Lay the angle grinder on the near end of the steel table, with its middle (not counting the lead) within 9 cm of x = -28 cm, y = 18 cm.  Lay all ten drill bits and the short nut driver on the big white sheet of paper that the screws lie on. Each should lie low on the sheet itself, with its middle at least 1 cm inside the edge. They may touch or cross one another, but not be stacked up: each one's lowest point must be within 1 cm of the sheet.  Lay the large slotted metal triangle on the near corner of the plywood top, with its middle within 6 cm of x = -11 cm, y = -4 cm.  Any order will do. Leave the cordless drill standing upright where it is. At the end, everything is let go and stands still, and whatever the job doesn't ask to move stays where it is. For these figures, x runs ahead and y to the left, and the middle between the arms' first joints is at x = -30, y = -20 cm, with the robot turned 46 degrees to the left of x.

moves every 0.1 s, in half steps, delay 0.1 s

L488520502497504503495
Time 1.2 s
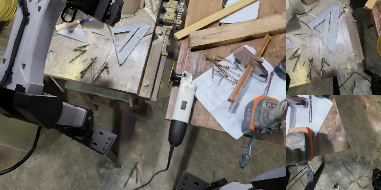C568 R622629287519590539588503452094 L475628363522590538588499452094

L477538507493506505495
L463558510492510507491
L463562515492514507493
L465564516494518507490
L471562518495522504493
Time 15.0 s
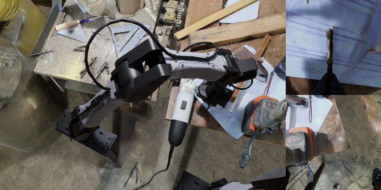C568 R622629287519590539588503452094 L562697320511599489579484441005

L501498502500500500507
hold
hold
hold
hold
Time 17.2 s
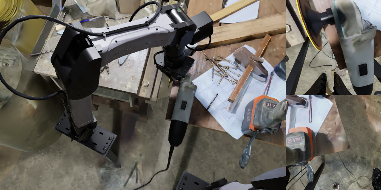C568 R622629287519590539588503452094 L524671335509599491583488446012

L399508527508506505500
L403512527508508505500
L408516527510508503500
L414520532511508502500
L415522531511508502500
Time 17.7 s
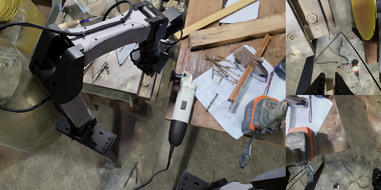C568 R622629287519590539588503452094 L506675340505599490584491447015

L415522531511508502500
L418522532511508502500
L415524531513508501500
L417524530514510503500
L417524528512510504500
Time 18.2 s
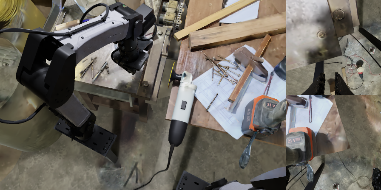C568 R622629287519590539588503452094 L490681345504600491586493449015

L417524530512510504505
L415526531512510504505
L415526529512510504500
L422522526512510504500
L443514518510512505500
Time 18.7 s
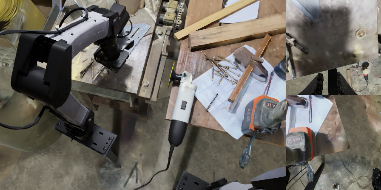C568 R622629287519590539588503452094 L475688351503600493586494450019

L450512515510512505500
L455512511508510505500
L454514507507508506500
L455514507505506507500
L465512503505508507500
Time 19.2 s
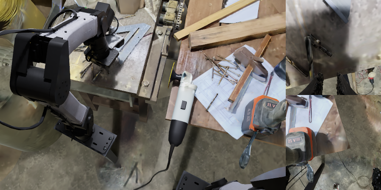C568 R622629287519590539588503452094 L467690355503600497585496448019

L468514500503506507500
L471514496500506506500
L468514495500504506500
L468516495500504506500
L470516495498504507500
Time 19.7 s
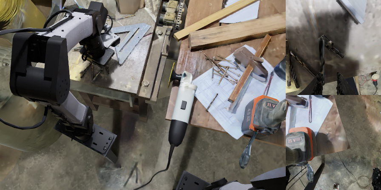C568 R622629287519590539588503452094 L463691357502600499585498447019

L476514492498504507500
L481512490498504507500
L486508491500504504500
L485508489500504504500
L485508489498504505500
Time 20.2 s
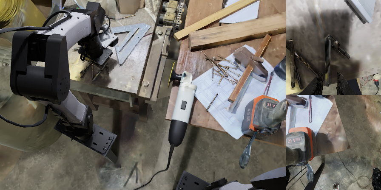C568 R622629287519590539588503452094 L461692357502600499585498447019

L484508487498502505500
L487506490
L493502492
L497498499
L499496503
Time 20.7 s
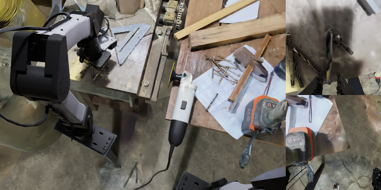C568 R622629287519590539588503452094 L460693356500600497584499446019

L501496502
L501496502
L501496502
L501496502
hold
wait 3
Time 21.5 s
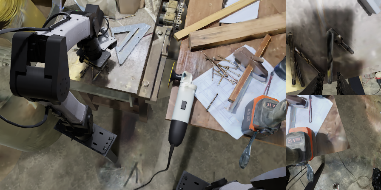C568 R622629287519590539588503452094 L460693356499600498584500446019

hold
L501516502
L501530502
L499536503
L498538501
L499536503
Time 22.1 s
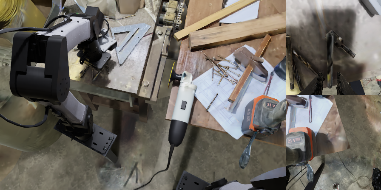C568 R622629287519590539588503452094 L460695356500600500584500446019

L500536500
L500534500
L499530498
L499530498
L499532496
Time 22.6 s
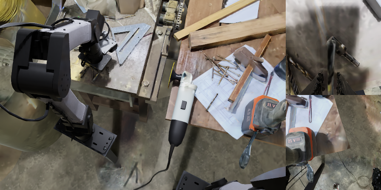C568 R622629287519590539588503452094 L460699357500600501584500446019

L499530496
L498524494
L499518496
L498516494
L499516492
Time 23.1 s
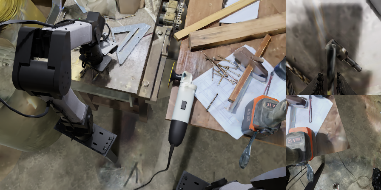C568 R622629287519590539588503452094 L460701357500600501584500446019

L499516492494502502500
L499514492
L499508496
hold
hold
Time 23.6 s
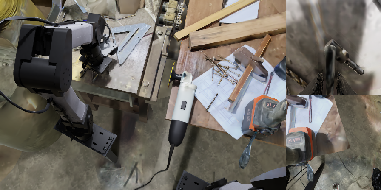C568 R622629287519590539588503452094 L459703356499600499584500446019

hold
hold
L500500500500500500481
L500500500500500500481
L500500500500500500493
L502500499500500500493
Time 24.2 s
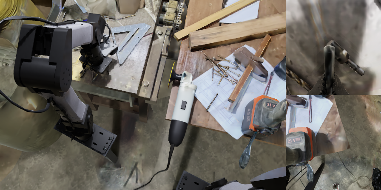C568 R622629287519590539588503452094 L459703356499600499584500446008

L500500500500500500493
L500468500
L500438500
L531406490499500498493
L559378486
L593378470498500494493
L608390452492498495493
L608404441487492494493
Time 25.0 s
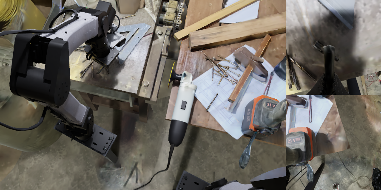C568 R622629287519590539588503452094 L469688357499600502581502441008

L605406440486488492493
L592416445488486492493
L580428452489486494493
L574448452488486496493
L574460454488488496493
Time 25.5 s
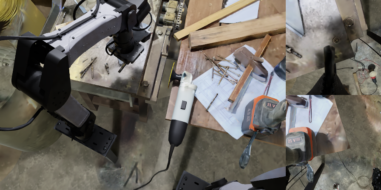C568 R622629287519590539588503452094 L490673351503600500580498440008

L579472456488490496493
L582476457490490495493
L585480460490490495493
L586484462491490493493
L586484462491490493493
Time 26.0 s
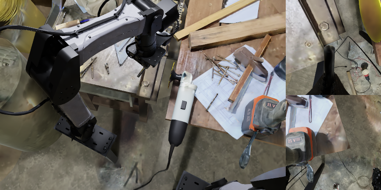C568 R622629287519590539588503452094 L506671345504600497580495440008

L586484462492492495493
L589484465493492492493
L589486465493492494493
L587494464492492495493
L589498465492492495493
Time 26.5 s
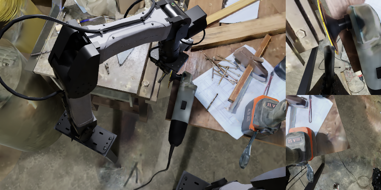C568 R622629287519590539588503452094 L523671339505600495579493440008

L587504464491494493493
L587508464493494492493
L588514466495494491493
L593516470496494489493
L596520471496494489493
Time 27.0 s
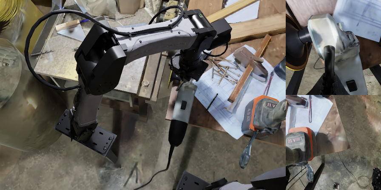C568 R622629287519590539588503452094 L537676334505600492579492440008

L597520473495496487493
L598522470495496487493
L597522469495496487493
L593524468493496488493
L585524471493496488493
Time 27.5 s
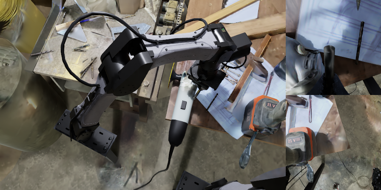C568 R622629287519590539588503452094 L553684330507599492579489440008

L566516476494496490493
L548518481496496491493
L537518484496496491493
L533518485496496491493
L526522485495498493493
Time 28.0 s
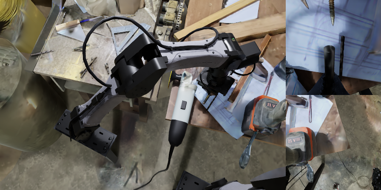C568 R622629287519590539588503452094 L561690328510599491579487440008

L519526484495498498493
L512528482495498498493
L510528481495498498493
L510524481495498498493
L512520482495498498493
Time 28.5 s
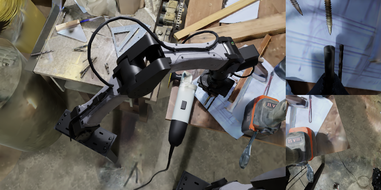C568 R622629287519590539588503452094 L562694328511599491579486440008

L512518482
L510516481
L508512482
L508508482
L508508482
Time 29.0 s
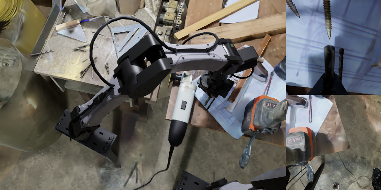C568 R622629287519590539588503452094 L563695328511599491579486441008

L508508482
L506506483
L504504488
L502502495
hold
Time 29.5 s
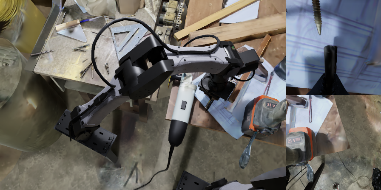C568 R622629287519590539588503452094 L564696326512599489579484441008

hold
hold
L499500503500500500514
L499500503500500500507
hold
hold
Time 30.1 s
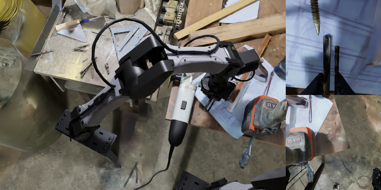C568 R622629287519590539588503452094 L564696326512599489580484442017

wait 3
L493470503
L485440506500498500500
L454408520501486502500
L424376532503476503500
L403350542504466500500
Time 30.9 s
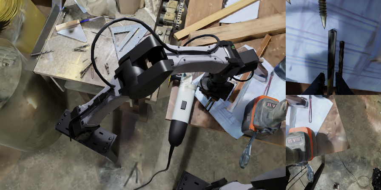C568 R622629287519590539588503452094 L561694326509599488581486443015

L419376536504472500500
L411390530504472505500
L409422525502474510505
L396430525502474512505
L418438521503480507500
